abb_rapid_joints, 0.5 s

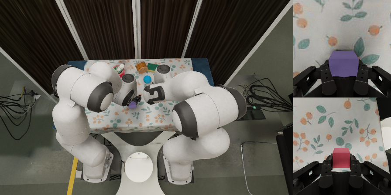R joints 12 -7 7 -159 2 153 78, 365 -124 112, 0 1 -100, -96 27 0, 32. L joints -33 13 4 -153 -4 166 -82, 362 60 24, 0 0 -100, 21 -98 0, 47. Camera -164 -49 1144, 46 1 -89, 2 -100 1
T_ROB_R: MoveAbsJ [12.3,-6.6,7.0,-159.0,2.0,152.5,78.1], vmax, fine, tool0;
T_ROB_R: g_MoveTo 32.3;
T_ROB_L: MoveAbsJ [-32.7,13.1,4.3,-153.4,-4.1,166.2,-82.2], vmax, fine, tool0;
T_ROB_L: g_MoveTo 47.0;

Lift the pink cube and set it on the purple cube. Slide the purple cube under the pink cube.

T_ROB_R: MoveAbsJ [12.3,-6.6,7.0,-158.9,2.0,152.3,78.1], vmax, fine, tool0;
T_ROB_R: g_MoveTo 0.2;
T_ROB_L: MoveAbsJ [-32.2,13.1,3.9,-153.9,-4.5,167.1,-81.3], vmax, fine, tool0;
T_ROB_L: g_MoveTo 77.2;
